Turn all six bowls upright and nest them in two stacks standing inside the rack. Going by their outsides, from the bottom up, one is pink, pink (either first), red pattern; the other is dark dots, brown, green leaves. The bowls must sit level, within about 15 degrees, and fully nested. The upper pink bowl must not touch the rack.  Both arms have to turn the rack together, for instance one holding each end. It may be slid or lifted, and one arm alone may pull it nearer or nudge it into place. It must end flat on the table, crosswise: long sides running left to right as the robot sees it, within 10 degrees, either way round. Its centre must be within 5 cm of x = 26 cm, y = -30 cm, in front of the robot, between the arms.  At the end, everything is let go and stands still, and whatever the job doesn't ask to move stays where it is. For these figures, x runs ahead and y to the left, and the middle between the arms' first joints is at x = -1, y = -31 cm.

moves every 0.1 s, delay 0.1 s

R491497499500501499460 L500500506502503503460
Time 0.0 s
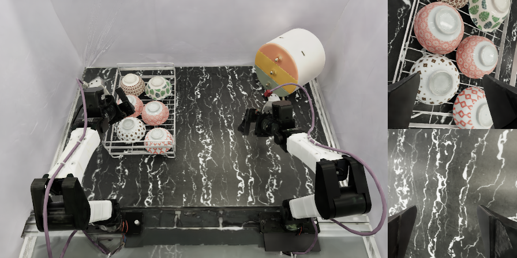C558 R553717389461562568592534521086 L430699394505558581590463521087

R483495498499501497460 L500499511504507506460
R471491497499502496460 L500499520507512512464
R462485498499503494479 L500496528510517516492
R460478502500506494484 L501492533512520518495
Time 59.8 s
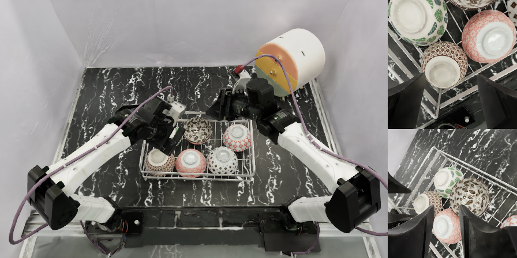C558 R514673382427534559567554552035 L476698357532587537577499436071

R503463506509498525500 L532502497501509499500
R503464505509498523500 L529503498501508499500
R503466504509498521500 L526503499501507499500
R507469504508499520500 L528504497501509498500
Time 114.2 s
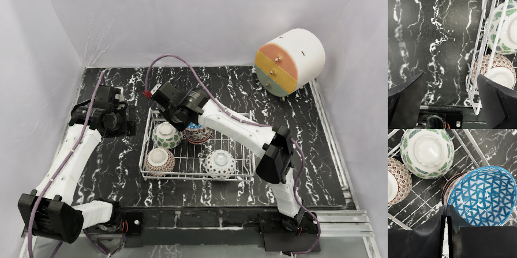C558 R485691377476584548563476574004 L435694366498586551600499505071

R520502497500502489497 L499502496
R520501497500502490497
R520502497500502490497
R518503497500502490497
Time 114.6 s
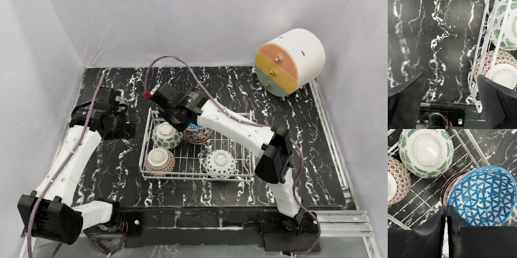C558 R486691377478585548563475573004 L435695365498586550600499505071

R515503497499501492497
R511503496499500494497
R508504496498500496497
R505504497498500497497
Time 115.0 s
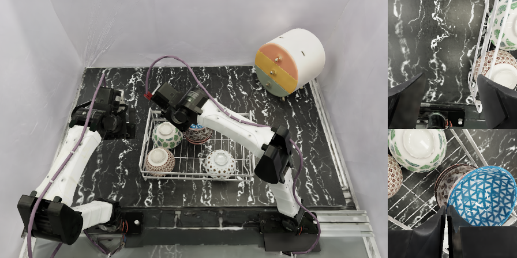C558 R489691377484585549562470572004 L435695365498586550600499505071

R502503498
R500502499
hold
R498499501
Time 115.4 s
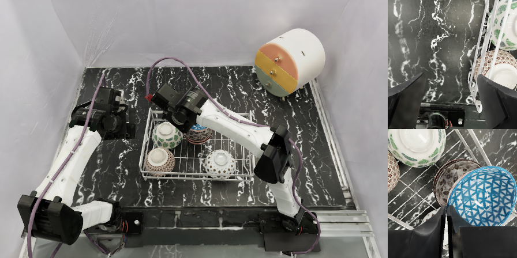C558 R490692377486587548561470573004 L435695365498586550600499505071

R498498500
R498498500
R498499500
R498499500
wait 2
R499506500
R498513499501500502497
R498520499
R500524497
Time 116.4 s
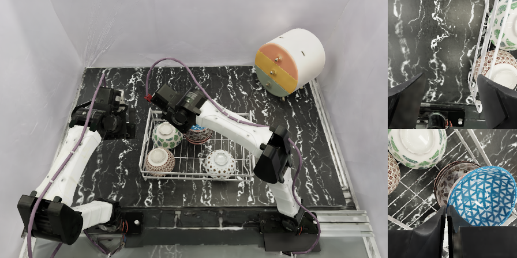C558 R490696377487587547561470573004 L435695365498586550600499505071

R499514498502500504497
R497503500503501507497
R498496501504501507497
R498492500504501507497
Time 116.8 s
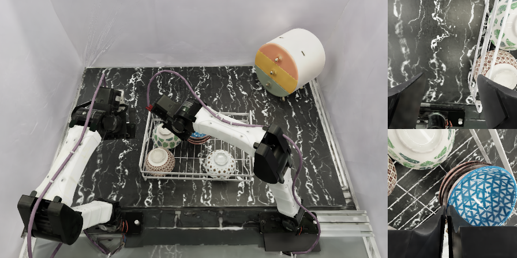C558 R490704376488588546560469574004 L435695365498586550600499505071

R500492499503501507497
R501493499503501506497
R501495499502501505497
R500496499502501505497
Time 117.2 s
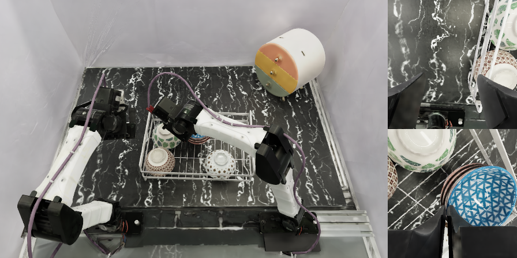C558 R490706376486587547560470574004 L435695365498586550600499505071

R501496500502501504497
R501496500502501504497
R500496500502501504497
R500495500501501504497
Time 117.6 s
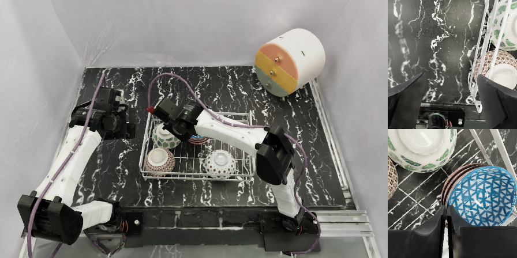C558 R490706376486587548560469574004 L435695365498586550600499505071

R501495500501501504497
R501495500501501504497
R501495500501501504497
R500496500500501503497
